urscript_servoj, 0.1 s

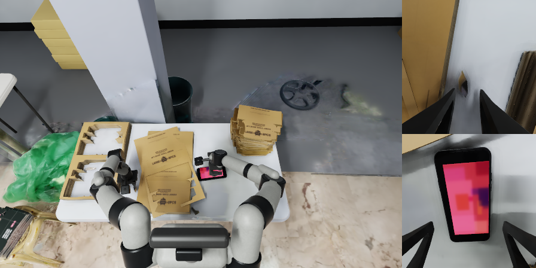R joints -46 28 -71 -84 -10 40 -55, 446 -92 65, -2 7 -100, 100 5 -2, 89. L joints -44 38 -56 -45 -96 -71 -7, 354 358 46, -27 -4 -96, -14 99 0, 32. Camera -81 -35 1260, 53 1 -85, -1 -100 -1
servoj([-0.8055, 0.4849, -1.2317, -1.4626, -0.1713, 0.7022, -0.9682]) # right
rq_move(2) # right
servoj([-0.7673, 0.6615, -0.9752, -0.7874, -1.6766, -1.2429, -0.1299]) # left
rq_move(165) # left

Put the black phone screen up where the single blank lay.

servoj([-0.8191, 0.4645, -1.2620, -1.4492, -0.2011, 0.7062, -0.9789]) # right
rq_move(1) # right
servoj([-0.7670, 0.6660, -0.9860, -0.7896, -1.6688, -1.2367, -0.1268]) # left
rq_move(164) # left
